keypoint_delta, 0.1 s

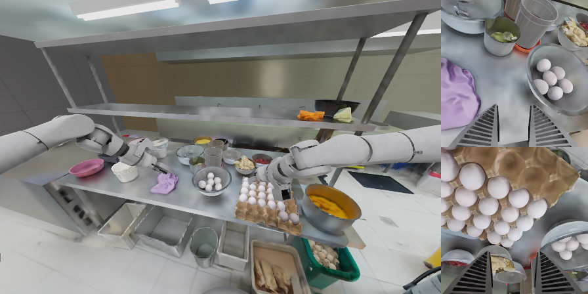R 176 427 473, -14 76 63, -98 0 -21, 66. L -290 432 543, 44 79 42, 89 -31 -33, 45. Base. Camera 631, 0 46 89, 100 0 0

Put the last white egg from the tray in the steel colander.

done
